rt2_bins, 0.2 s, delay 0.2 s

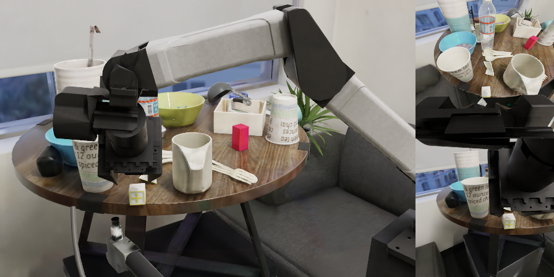R 393 323 69, 65 -43 -63, -58 -81 -4, 52. Camera -195 672 405, 70 -62 -36, -67 -74 0

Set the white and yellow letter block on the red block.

0 129 128 128 127 128 128 73
